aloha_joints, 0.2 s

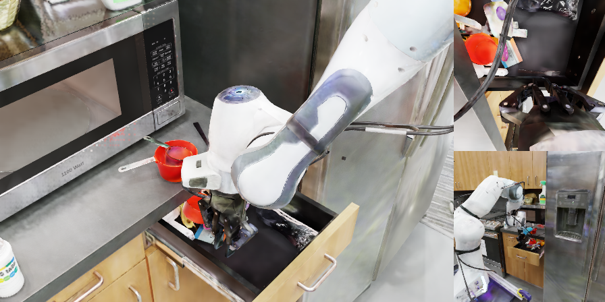R joints -6 46 21 -108 -19 150 -70, 600 176 -50, -1 9 -100, -100 -9 0, 28. Camera 101 603 720, 59 -51 -63, -66 -75 0
[-0.107, 0.794, 0.364, -1.879, -0.327, 2.624, -1.230, 0.31]

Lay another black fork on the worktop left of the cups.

[-0.108, 0.783, 0.363, -1.901, -0.326, 2.634, -1.226, 0.32]
